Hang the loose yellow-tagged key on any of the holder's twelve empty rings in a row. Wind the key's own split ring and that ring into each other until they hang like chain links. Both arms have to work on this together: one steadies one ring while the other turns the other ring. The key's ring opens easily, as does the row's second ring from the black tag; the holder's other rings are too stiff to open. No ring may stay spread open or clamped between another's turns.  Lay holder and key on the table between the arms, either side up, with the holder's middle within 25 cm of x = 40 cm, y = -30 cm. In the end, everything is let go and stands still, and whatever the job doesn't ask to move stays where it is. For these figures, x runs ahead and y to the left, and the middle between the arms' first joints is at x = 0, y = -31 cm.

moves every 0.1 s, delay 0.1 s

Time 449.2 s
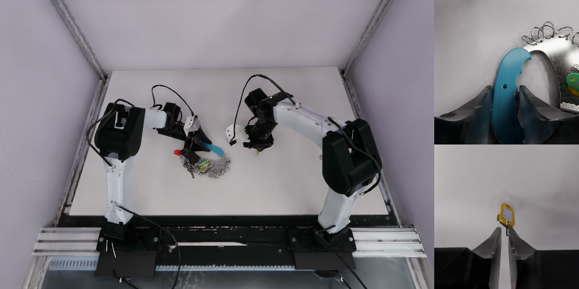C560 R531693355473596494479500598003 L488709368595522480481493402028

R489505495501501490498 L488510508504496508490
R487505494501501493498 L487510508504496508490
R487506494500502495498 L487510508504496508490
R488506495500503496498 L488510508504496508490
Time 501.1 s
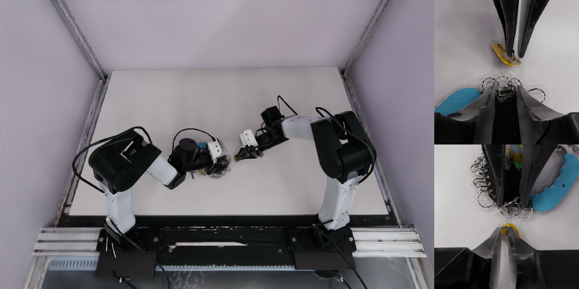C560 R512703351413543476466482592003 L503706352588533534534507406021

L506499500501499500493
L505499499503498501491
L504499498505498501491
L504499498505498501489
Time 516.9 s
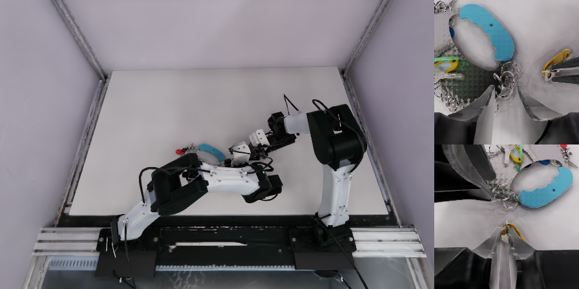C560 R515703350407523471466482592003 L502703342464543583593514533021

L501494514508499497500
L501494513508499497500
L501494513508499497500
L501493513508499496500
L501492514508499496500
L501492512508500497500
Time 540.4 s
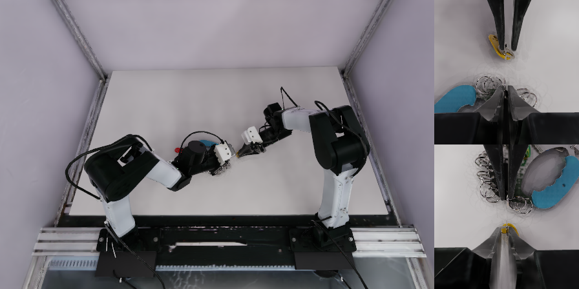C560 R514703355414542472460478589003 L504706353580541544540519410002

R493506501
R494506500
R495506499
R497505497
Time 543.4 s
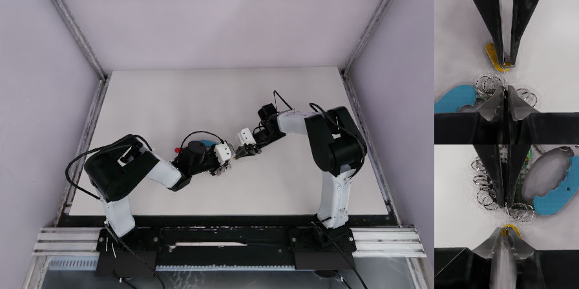C560 R511705354415544472461480590003 L504706353580541545541519411002

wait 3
R498500500501499501498
R498500500502498501498
R498500499502498501498
hold
hold
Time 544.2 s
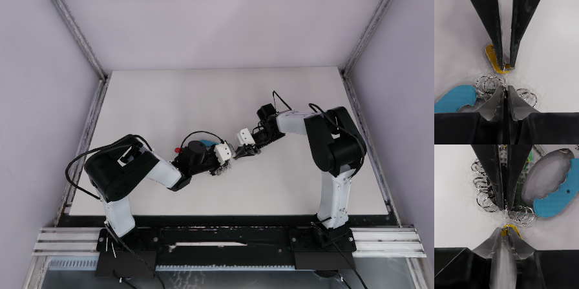C560 R510705354415544472460480590003 L504706353580541545541519411002

hold
hold
R499500500
R498500499501498501498
R498500499
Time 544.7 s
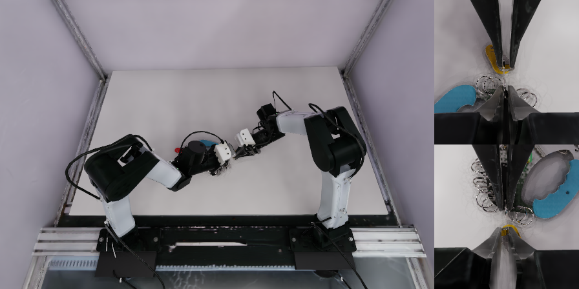C560 R510705354415544472459478589003 L504706353580541545541519411002

R497500498
R497500499
R496500498
R497500498
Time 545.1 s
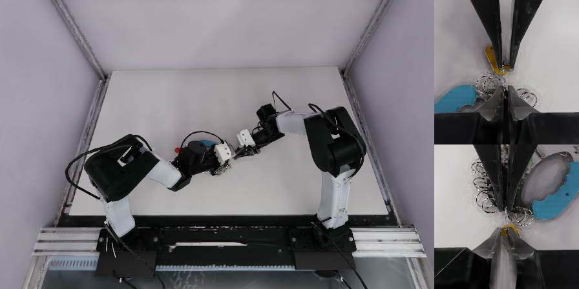C560 R510705354415545472459477588003 L504706353579541545541519411002

R497500497
R497500497
R497500497
R497500497
R498500497
R498500497
R498500497
R498500497
R498500497
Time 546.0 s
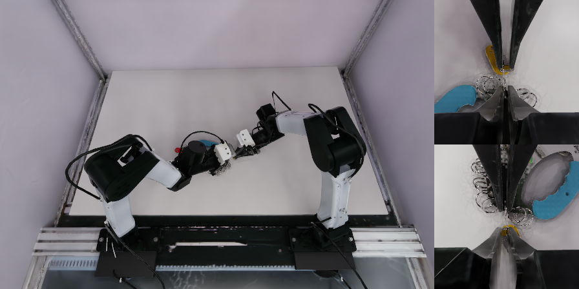C560 R510705354415545472459477588003 L504706353579541545541519411002

R500500498
R501499499498500500498
hold
R501499500498501500498
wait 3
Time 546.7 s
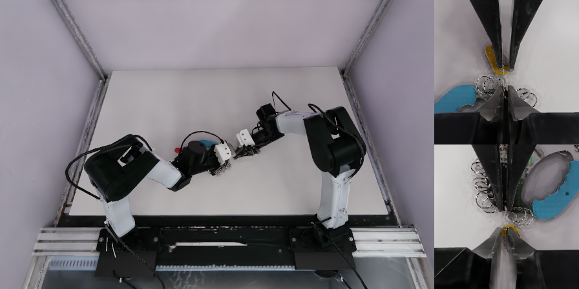C560 R510705354415545472459478589003 L504706353579541545541519411002

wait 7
R501500500498501500498
R501500500497501500498
hold
hold
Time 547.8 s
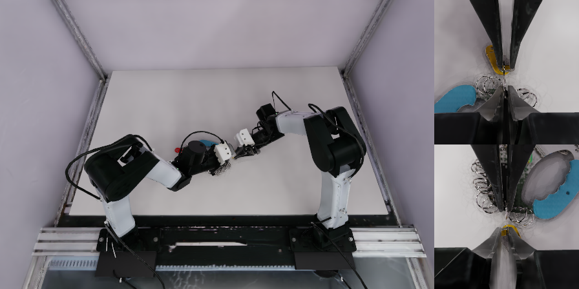C560 R510705354415544472460480589003 L504706353579541545541519411002

hold
R500501504
R500501505
R500501506
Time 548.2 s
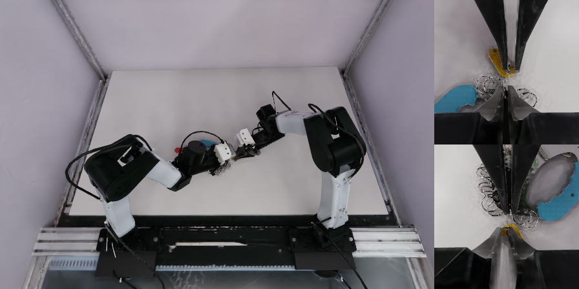C560 R510704353415543470460482590003 L504706353579541545541519411002

R500501506
R500502505
R501503503
R501503502
R502503501
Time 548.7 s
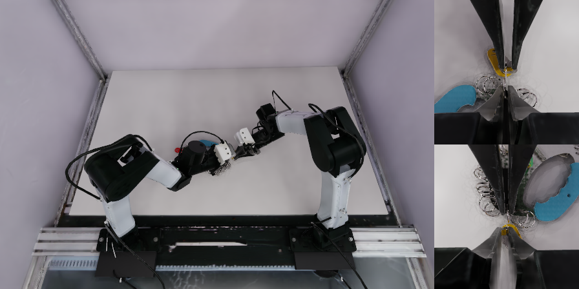C560 R510704353415543471460482590003 L504706353579541545541519411002

R501503501
R501503501
R501502501
R501502501
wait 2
R502501501
R503501502501501499498
R503501503
R502501502502500500498
R502500502
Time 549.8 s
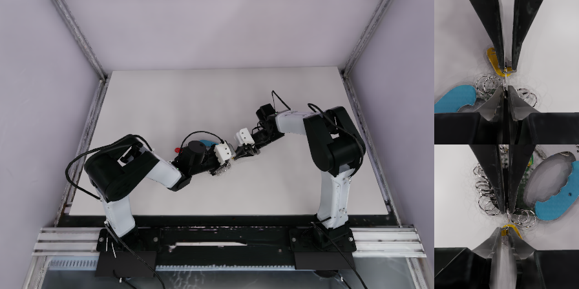C560 R510704353415543471460482590003 L504706353580541545541519411002

R502500502
R502500502
R502500502
R502500502
R502500502
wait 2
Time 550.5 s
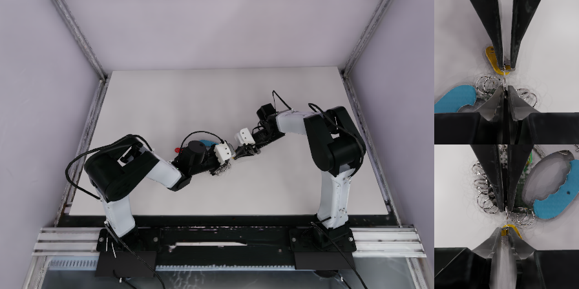C560 R510704354415544472460480590003 L504706353580541545541519411002

R499500498
R499500497
R499500497
R499500497
R500500498
hold
hold
hold
R499500498
R499500498499500499498
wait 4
R499500498
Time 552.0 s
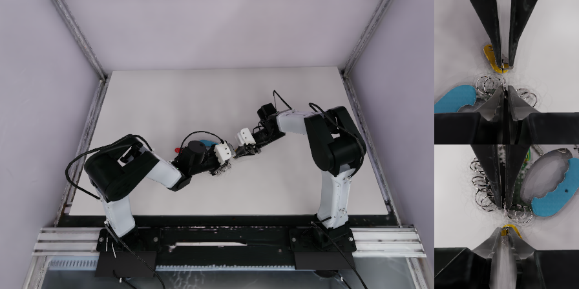C560 R511705355415544472460480589003 L504706353580540545541519411002

R498500498
R498499498
R499499499
R500499499
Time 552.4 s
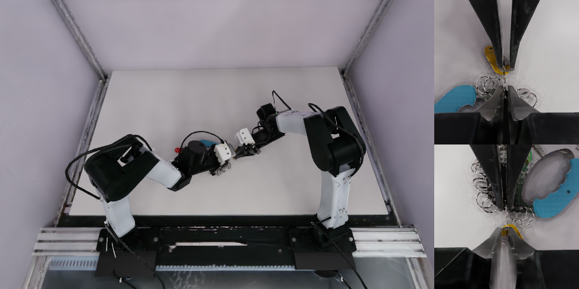C560 R510705354415544472460481590003 L504706353580540545541519411002

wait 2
R499499499
R499499498
R498500498500499500498
R497499498
R498498499
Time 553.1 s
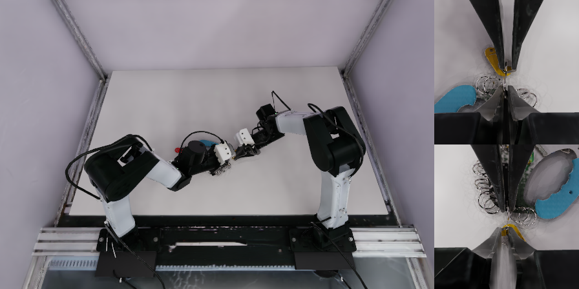C560 R510705353415544471460482590003 L504706353580540545541519411002

R498498500
R499498501
R499498501
R499498501
R499498501
R499498501
R499498501
R499498501
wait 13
R500500501503499501498
R500500502505498502498
R500500501504498502498
R500500501503498501498
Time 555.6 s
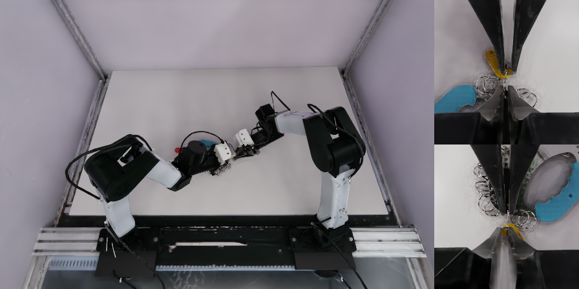C560 R510705353415544471459480589003 L504706353580540545541519411002

hold
hold
hold
hold
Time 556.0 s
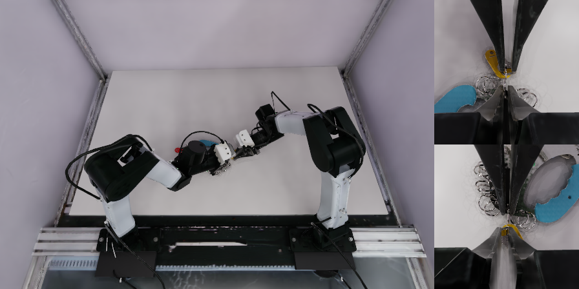C560 R510705353415544471458478588003 L504706353580541545541519411002

R502500501499502500498
R505500500497504499498
R509498501496504499498
R511496502497503499498
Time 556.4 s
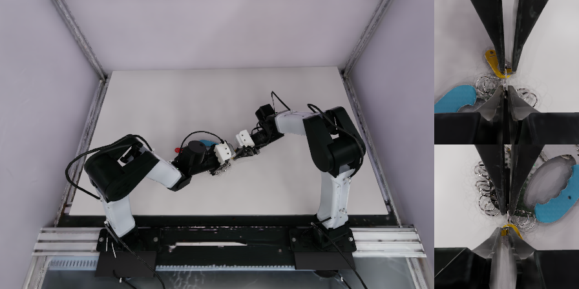C560 R510704353415544471458478588003 L504706353580541545541519411002

R512495502498503499498 L500499499500506500499
R511493504499503498498 L500498498500511500499
R508494503 L499496497500519500499
R506496501 L499495497499524499499
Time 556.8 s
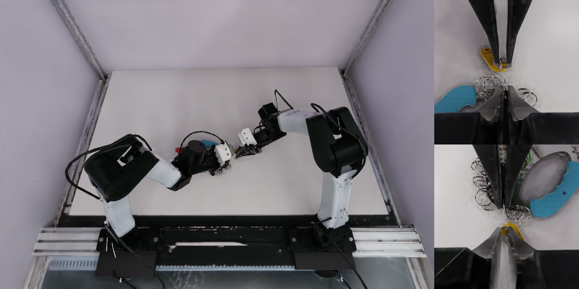C560 R511703354415545472459477589003 L505706353583541539535518408002

R505500500 L499494496500528499499
R505501499497501498498 L501493493500531499499
R505501499497501498498 L502496489501533500499
R505501500498501498498 L501499487500534500499
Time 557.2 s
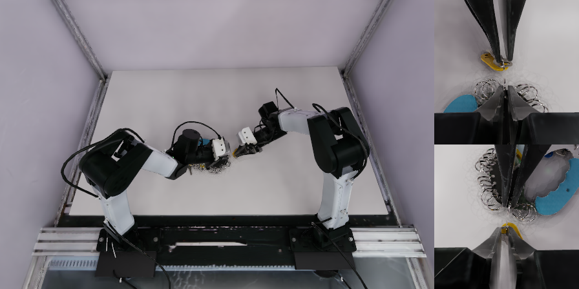C560 R512702355415545472459477588003 L504704355589540523517517403002

R504502499 L499503485499534500499
R503503499 L497508483497534501499
R502502499 L495510481496532501499
R501502499 L494509480495530501499
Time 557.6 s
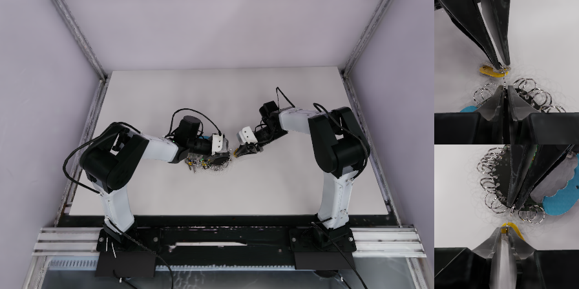C560 R512702355416546473460479589003 L506701356592539498489521403002

L493509478495528500499
L491508478493526500499
L490508477492523500499
L489507477491521500499
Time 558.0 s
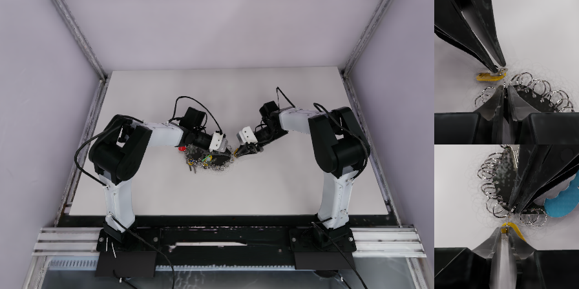C560 R513702355416546473460479589003 L507702356588541478466524409002

L489506476490515500499
L490504476489510500499
L490503477489505499499
L492501481489503499499
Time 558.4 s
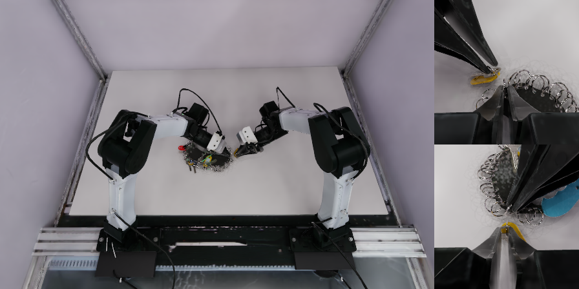C560 R513702355416546473460479589003 L506703354584543466453524415002

L494500485490502498499
L495500486490501499499
L495500488490501499499
L496501490492500500499
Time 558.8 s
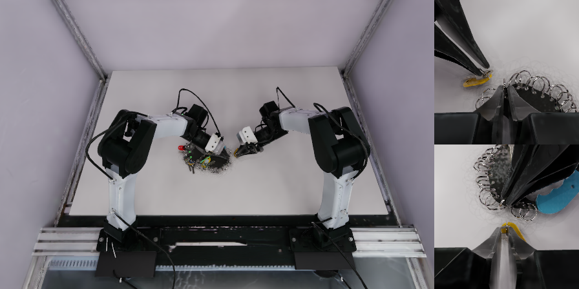C560 R513702355416546473460479589003 L506703352584541463452522415002

L497502492494500500499
L499501496497500500499
L500501498
hold
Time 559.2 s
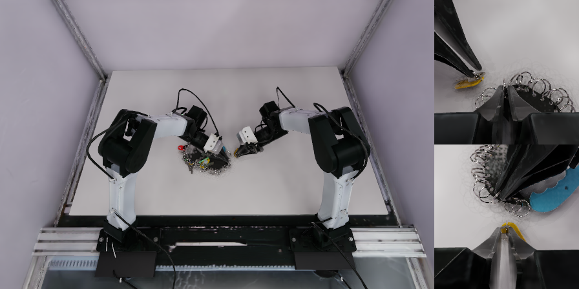C560 R513702355416546473460479589003 L505703350584538461452517414002

hold
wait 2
R500501498504500495498
R499500496509499490498
R498499495514499485498
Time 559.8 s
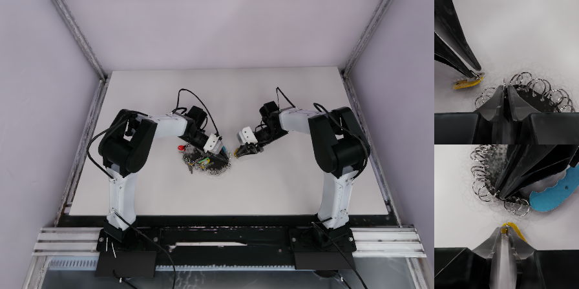C560 R513703354416548473459480589003 L505703350584537461452517414002

R496493497519498484498
R495492500521498483498
R497495502521499482498
R499498503520500481498
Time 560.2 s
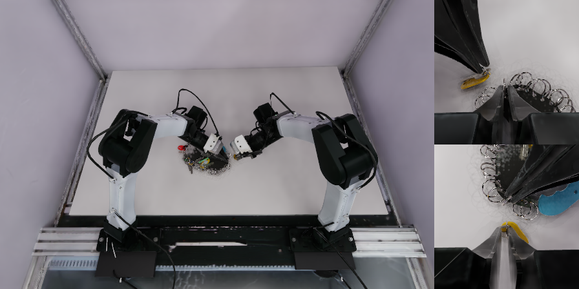C560 R512702352426563478453473584003 L505703350584537461452517414002

R500499502520501481498
R501498503521501481498
R501497504522501481498
R501496505522501482498
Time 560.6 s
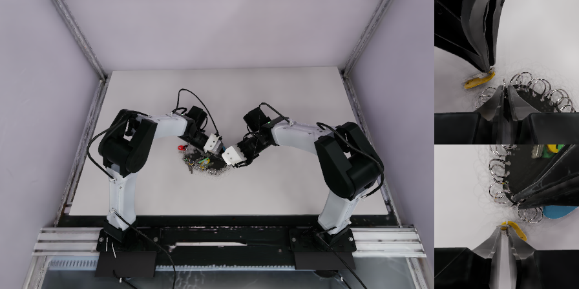C560 R512703350439578488445469577003 L505703350584537461452517414002

R501496506522501482498
R501496506522501482498
R501495507523501482498
R501494506523501482498
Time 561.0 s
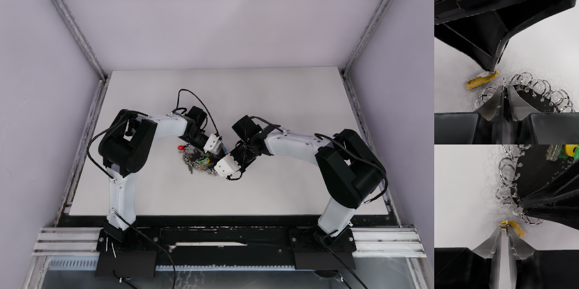C560 R511704348454589501437467570003 L505703350584538461452516414002

R502493507523502483498
R502491509519503488498
R503490510514503494498
R502490511509504498498
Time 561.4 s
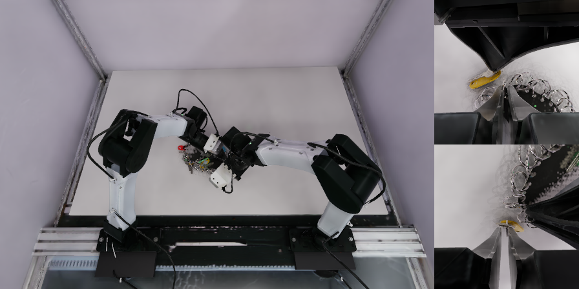C560 R511705347469594514429467563003 L505703350584538461452516414002

R500490510507503500498
R498490508506502501498
R498490507505502502498
R497491506504501502498
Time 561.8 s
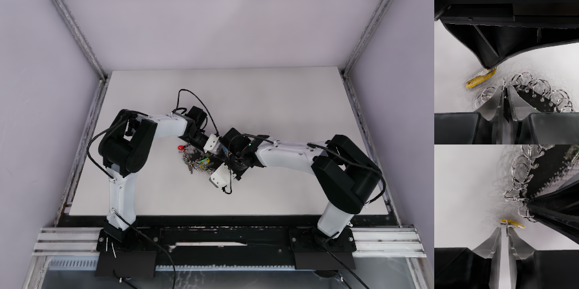C560 R512704348472594519430467563003 L505703350584538461452516414002

R497493504503501502498
R498497502
hold
hold
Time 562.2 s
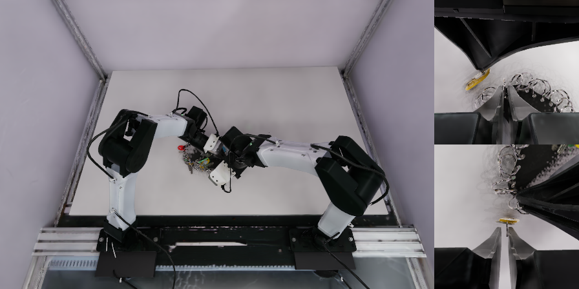C560 R512702350471593522431463562003 L505703350584538461452516414002

hold
R499501498
hold
hold
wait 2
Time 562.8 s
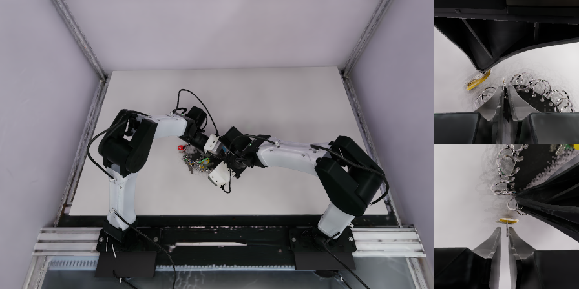C560 R511702350470593523431463562003 L505703350584538461452516414002

hold
R499503500
R498504501
R496506501
R495507501
R494508500
R494510499
R495510499
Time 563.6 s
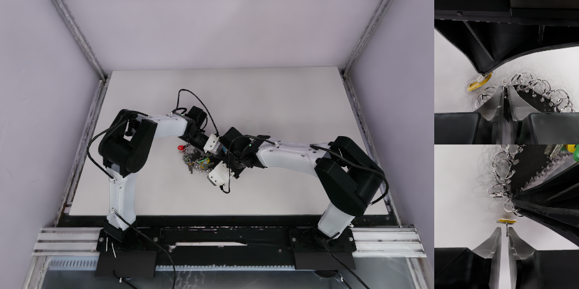C560 R510702350469592523431462562003 L505703350584538461452517414002

R495509499
R497507500
R498507501
R499507502
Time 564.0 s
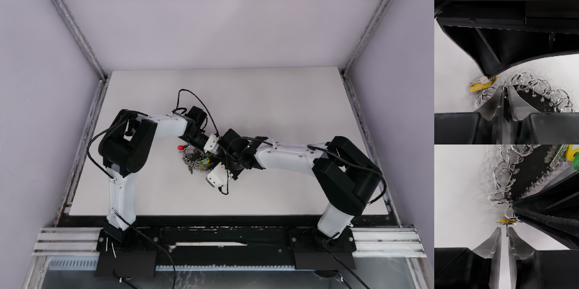C560 R509702349469592522431462562003 L505703350584538461452516414002

R499507502
R499507502
R499506502
R498501502
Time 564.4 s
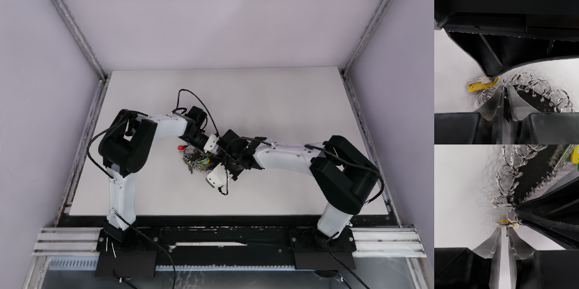C560 R509704349470593522431464562003 L505703350584538461452516414002

R497497503
R497496503
R497496502
R498498501
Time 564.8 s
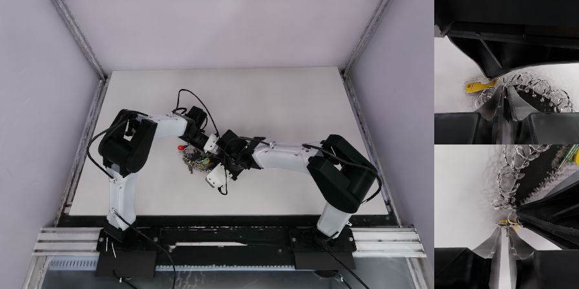C560 R509705349471593522431464562003 L505703350584538461452516414002

hold
hold
hold
hold
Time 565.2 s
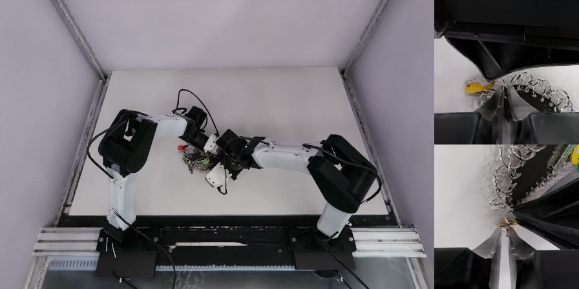C560 R509704349471593522431463562003 L505703350584538461452516414002

hold
R500500498499501500498
R499500497499503501498
R499500497
R500501497
hold
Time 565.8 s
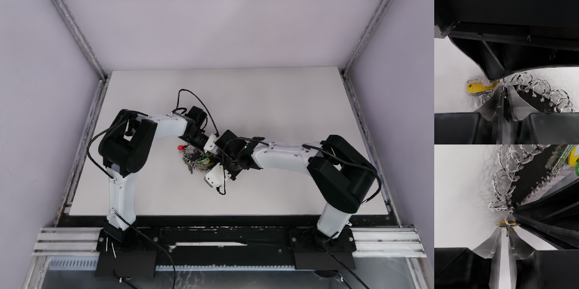C560 R508704349470593522432463564003 L505703350584538461452516414002

hold
hold
hold
hold
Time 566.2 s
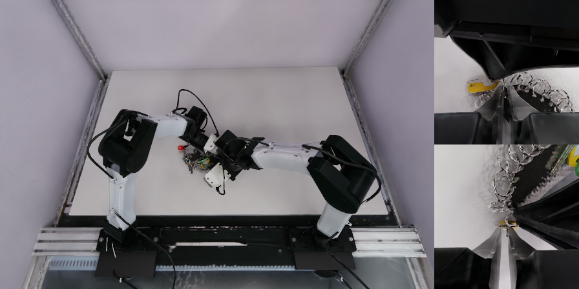C560 R508704349470593522433463564003 L505703350584538461452516414002

hold
R501501499499502500498
R501501498
R501501498
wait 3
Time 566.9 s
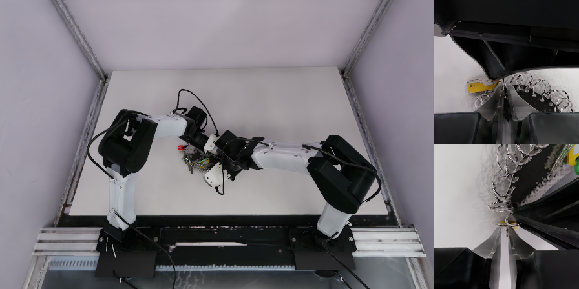C560 R508704348470593522434463566003 L505703350584538461452516414002

R501500499499501500498
R501499499
hold
hold
hold
